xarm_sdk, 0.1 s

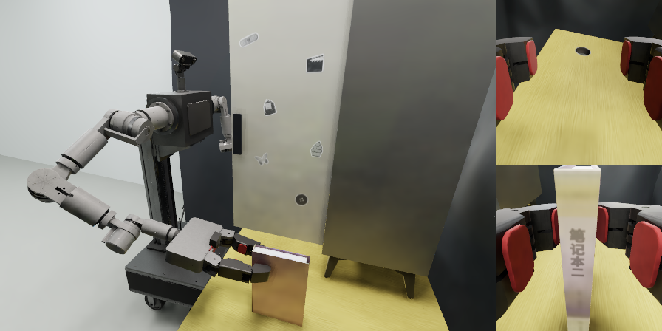R 652 -575 186, 98 2 -17, 3 -100 0, 45. L 765 249 191, 94 -4 -34, 0 -99 12, 106. Base. Head 0 34. Camera 755 -1133 707, -26 90 -34, 96 28 0
right.set_servo_cartesian([651.9, -574.7, 186.0, 179.6, -80.1, 1.8])
right.set_gripper_position(358)
left.set_servo_cartesian([764.5, 249.0, 190.9, 160.8, -68.9, 18.3])
left.set_gripper_position(850)
base.move(0.0, 0.0, 0.0)
head.move(0.0, 33.9)

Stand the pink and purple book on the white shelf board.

right.set_servo_cartesian([653.5, -574.9, 186.9, 183.1, -80.1, -1.7])
right.set_gripper_position(212)
left.set_servo_cartesian([764.5, 249.1, 191.0, 160.9, -69.0, 18.1])
head.move(0.0, 33.8)
